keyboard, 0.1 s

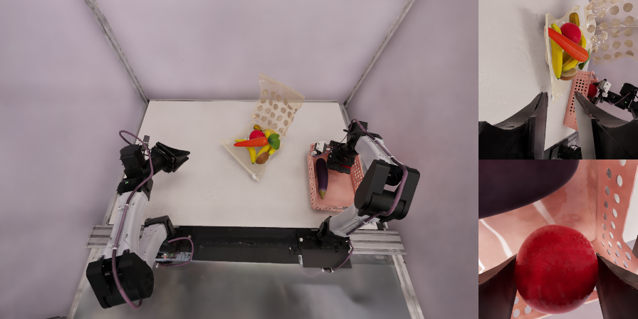R 449 775 427, 1 97 24, 29 -23 93, 70. L -220 656 404, 43 39 81, 39 -89 23, 27. Camera 838, 0 87 50, 100 1 0

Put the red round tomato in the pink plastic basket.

R> f4 x7 L> x1
